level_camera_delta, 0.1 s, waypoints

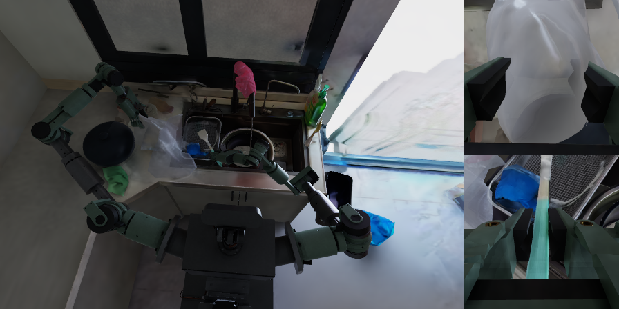R -80 1144 634, -51 70 50, 82 24 52, 14. L -430 1019 744, 17 99 -1, -11 1 -99, 50. Camera 1439, 1 88 48, 100 -1 0

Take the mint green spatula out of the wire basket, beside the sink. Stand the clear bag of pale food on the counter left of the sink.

R579501461505468500486 L470525498500501499458
